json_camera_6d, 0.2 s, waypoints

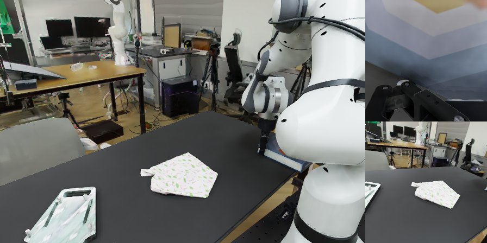R 368 132 1111, -1 92 40, -38 37 -85, 86. Camera 580, 0 -91 -41
{"arm": {"position": [0.368, 0.132, 1.111], "rotation": [0.927, 0.157, -0.341, -0.375, 0.368, -0.851], "gripper": 0.086}}

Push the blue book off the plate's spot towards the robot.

{"arm": {"position": [0.392, 0.142, 1.075], "rotation": [0.933, 0.146, -0.329, -0.360, 0.380, -0.852], "gripper": 0.086}}
